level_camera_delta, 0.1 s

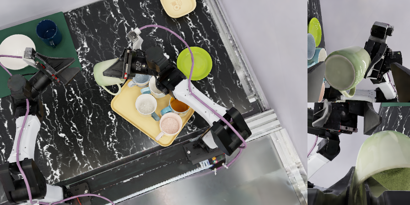R -157 1022 328, -97 15 18, 20 94 29, 9. L -278 1031 357, 67 6 74, 5 -100 4, 89. Camera 1306, 0 98 21, 100 0 0

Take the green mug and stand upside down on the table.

R504453500508494527491 L502486501506503494500
